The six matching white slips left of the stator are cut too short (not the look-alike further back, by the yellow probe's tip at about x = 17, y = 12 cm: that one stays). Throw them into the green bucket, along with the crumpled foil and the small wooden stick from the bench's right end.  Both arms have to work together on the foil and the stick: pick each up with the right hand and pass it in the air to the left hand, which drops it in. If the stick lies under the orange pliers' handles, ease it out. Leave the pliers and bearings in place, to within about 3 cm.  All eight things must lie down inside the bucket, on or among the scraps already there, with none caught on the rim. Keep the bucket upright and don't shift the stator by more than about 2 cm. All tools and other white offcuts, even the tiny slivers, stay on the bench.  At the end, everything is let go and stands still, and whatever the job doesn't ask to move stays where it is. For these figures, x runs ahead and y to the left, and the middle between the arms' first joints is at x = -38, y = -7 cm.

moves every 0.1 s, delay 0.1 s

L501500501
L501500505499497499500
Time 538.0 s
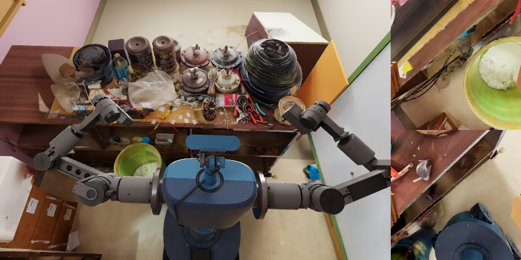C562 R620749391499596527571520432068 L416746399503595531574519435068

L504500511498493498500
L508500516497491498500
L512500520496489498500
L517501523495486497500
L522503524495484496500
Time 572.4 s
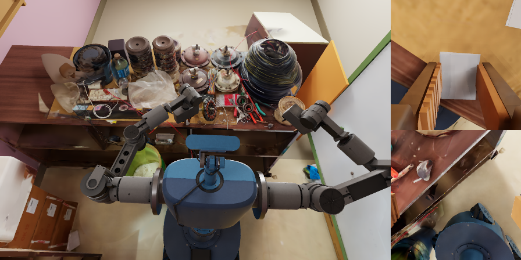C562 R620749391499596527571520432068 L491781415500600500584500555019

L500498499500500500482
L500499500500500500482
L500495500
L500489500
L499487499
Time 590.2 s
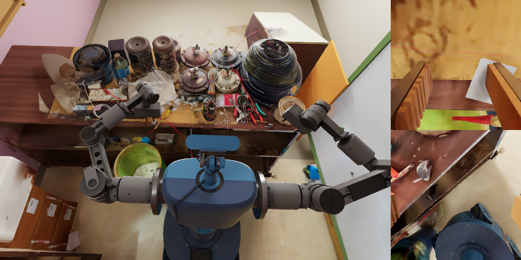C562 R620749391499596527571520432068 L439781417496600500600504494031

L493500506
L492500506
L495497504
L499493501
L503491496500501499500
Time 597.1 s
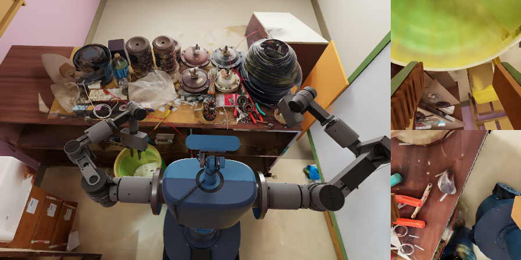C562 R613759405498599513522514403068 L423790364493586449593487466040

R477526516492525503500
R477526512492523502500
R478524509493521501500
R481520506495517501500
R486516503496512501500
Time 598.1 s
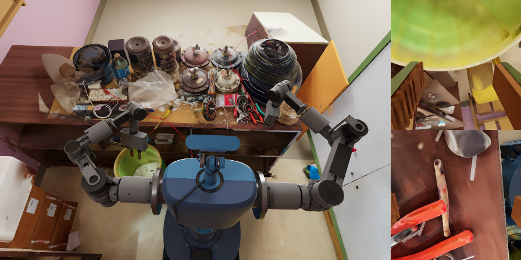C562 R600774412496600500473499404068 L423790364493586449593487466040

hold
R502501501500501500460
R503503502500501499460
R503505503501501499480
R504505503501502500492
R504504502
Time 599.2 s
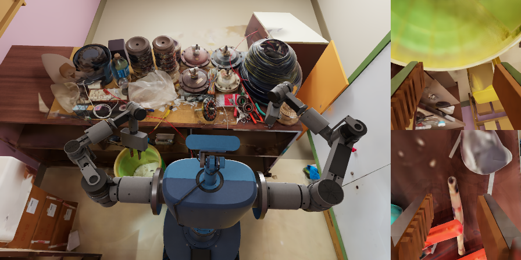C562 R603779415497600502468501405026 L423790364493586449593487466040

R500510500
R500507500
R500504500500500500475
R500501500500500500475
hold
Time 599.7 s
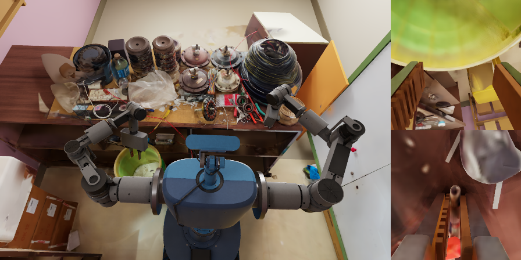C562 R603782414497600502468501405005 L423790364493586449593487466040

hold
hold
R503500497
R506499495
R508499494
R508500494
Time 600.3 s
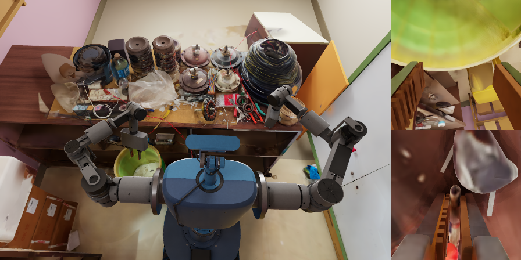C562 R605782413497600502468501405005 L423790364493586449593487466040

R508500494
R508500494
R504500496
R501494499
R500488500
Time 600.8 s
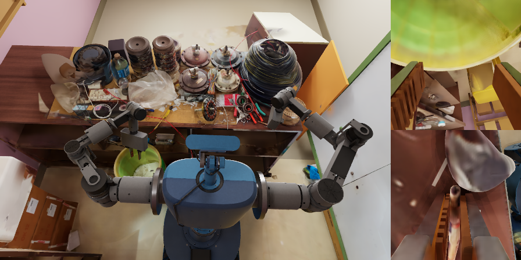C562 R608781410498600502468501405005 L423790364493586449593487466040

R501486500
R501486500
R500486501
R499486500
R500491500
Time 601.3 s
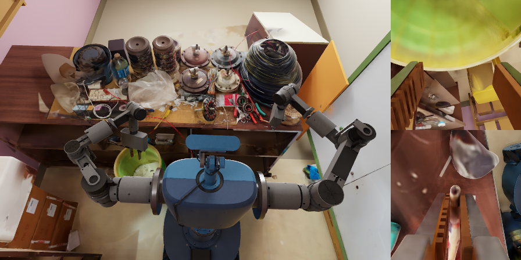C562 R608774410498600502467501406005 L423790364493586449593487466040

R500497500
hold
hold
R479500501500496504496
R424496500502487515496
R363488489503479527496
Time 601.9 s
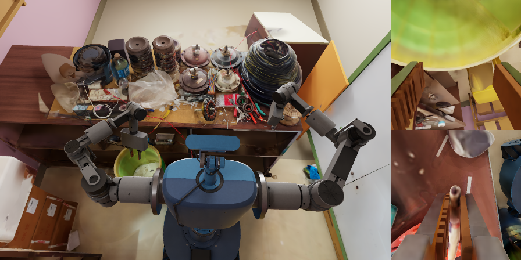C562 R594773411487599503475500403005 L423790364493586449593487466040

R330477469502475533496
R398483476501485520496
R408479466500487519496
R389470454499485524496
R415475457498488517496
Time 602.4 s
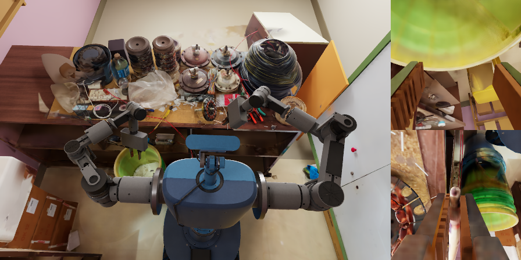C562 R526761396443582494510499400005 L423790364493586449593487466040

R469490483499496506496
R494498496
hold
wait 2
L509498507502502497500
L534492525510509489500
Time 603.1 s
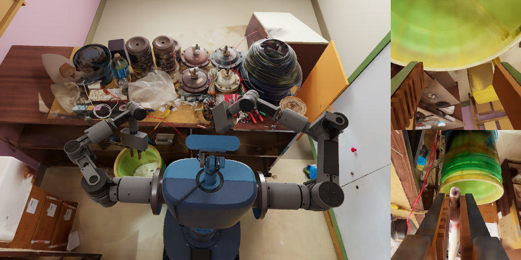C562 R518758392439579492513499401005 L423790364494586449593486465040

L565482545519518480500
L591468556525525474500
L609452556530531472500
L617439545532534472500
L614433528531535475500
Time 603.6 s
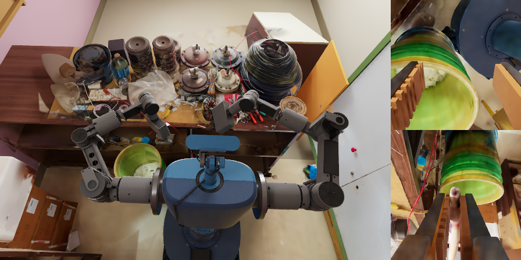C562 R518758392439579492513499401005 L474770389526596489551477417040

L600436512528531480500
L577449501522524486500
L546469497513515492500
L517488498505506497500
L503498500
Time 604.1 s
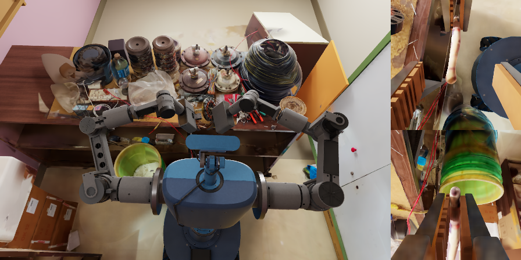C562 R518758392439579492513499401005 L508748390547588505512499401040

hold
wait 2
L503505501
L508514503
L508516503
L504509501
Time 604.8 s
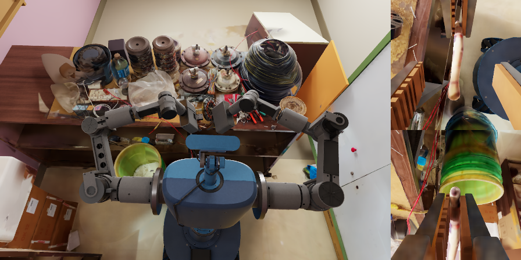C562 R518758392439579492513499401005 L510752391547588505512500401040

L501502501
hold
hold
hold
L500500499500500500460
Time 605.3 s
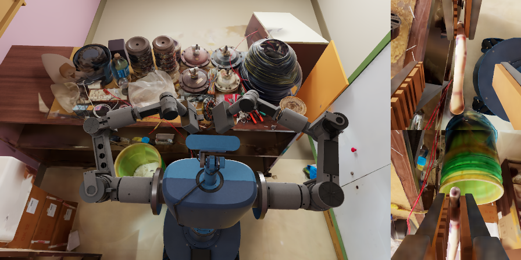C562 R518758392439579492513499401005 L510752391547588505512500401040

L500500499500500500460
L500500500500499500486
L500500500500499500495
L500500500500500500495
L500500500500500500495
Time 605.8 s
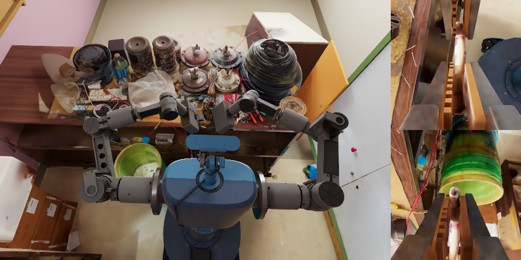C562 R518758392439579492514500401005 L510753391547588506512500401006

hold
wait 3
R500500501500500500540
R500499500500500500540
R500499499500499500525
R500500500500500500506
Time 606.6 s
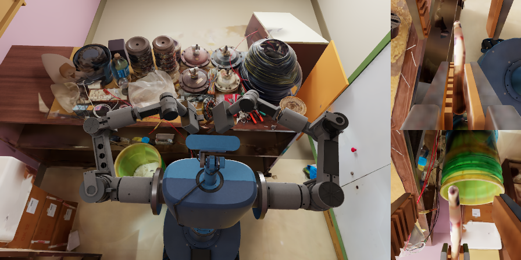C562 R518758392439579491513499401049 L510753391547588506513500401006

R500500500
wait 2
L498501501
L490505503498500499495
L479511505496501498495
L468517507494501496496
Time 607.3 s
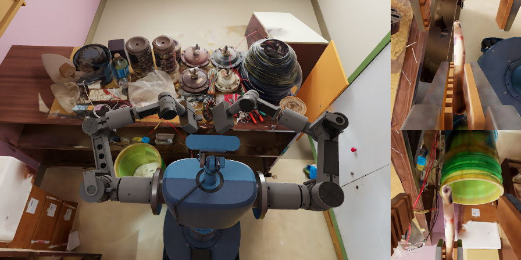C562 R518758392439579492513499401050 L506755393548587503511498401006

L458523507493501495496
L450528504493500494496
L444532500493500494496
L439536495493499493496
L435539488493498492496
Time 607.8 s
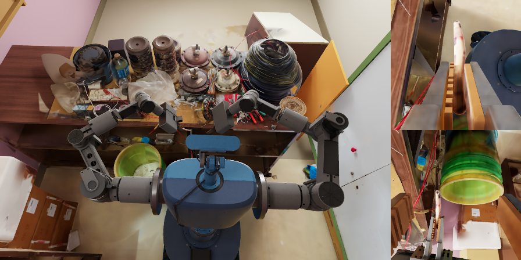C562 R518758392439579492513499401050 L479770395557581492508485401006

L433540481494498493496
L434538475495497493496
L436535469496496493496
L439532465497496495496
L444527463498496496496
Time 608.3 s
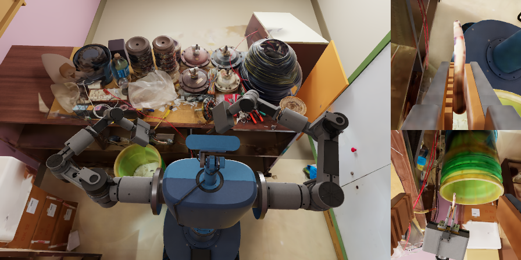C562 R518758392439579492513499401050 L445790382567573488508477403006

L451522464499496497496
L459517467499496498496
L467512471500496499496
L476508478500497499496
L486504487
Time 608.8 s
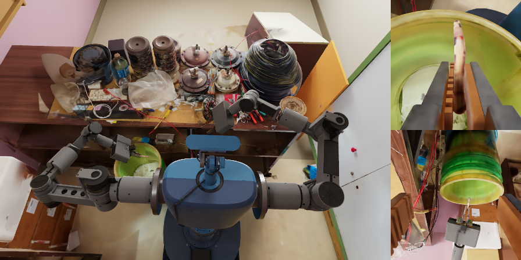C562 R518758392439579492513499401050 L424798367570570492513476404006

L495501495
hold
hold
hold
hold
L500500501500500500540
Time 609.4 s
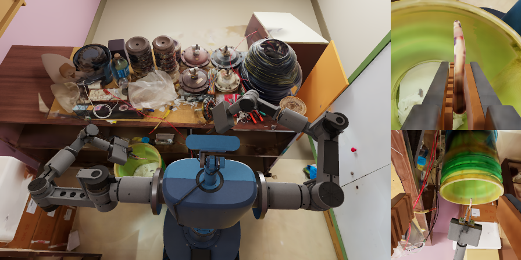C562 R518758392439579492513499401050 L423798366571570492513476404006

L500499500500500500540
L500499500500500500531
L500500501500500500512
hold
hold
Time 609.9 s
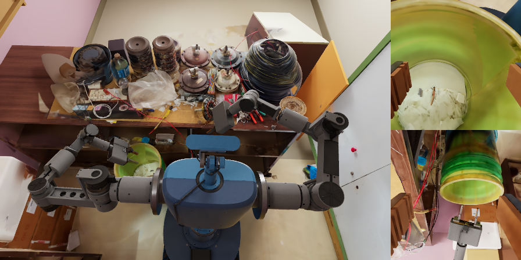C562 R518758392439579492513499401050 L423798366571570492513476404056

hold
hold
hold
hold
hold
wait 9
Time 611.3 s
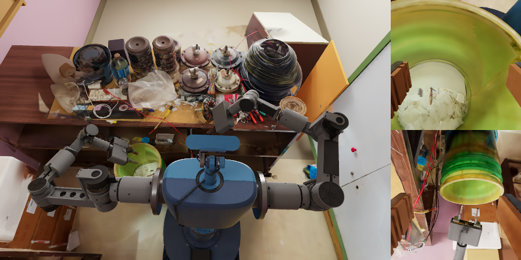C562 R518758392439579492513499401050 L423798366571570492513476404056

R509504503502498498500
R533515512507495492500
R564527523513491484500
R593533530516488477500
R614531532516487471500
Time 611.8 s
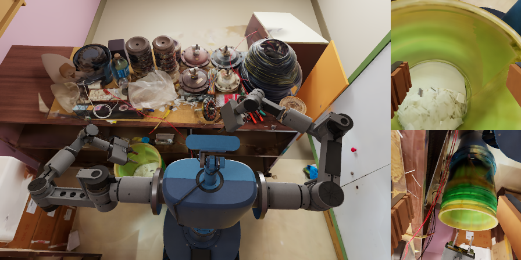C562 R543767400459591499527511404050 L423798366571570492513476404056

R625524530513488468500
R625514524510489468500
R613505516507491471500
R588499508504495477500
R553497503501498486500
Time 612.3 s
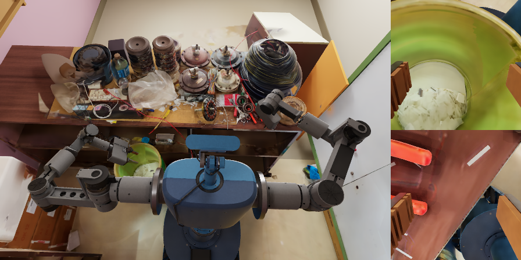C562 R604774408512599511550503413050 L423798366571570492513476404056

R520498501500499495500
R504500500
hold
hold
hold
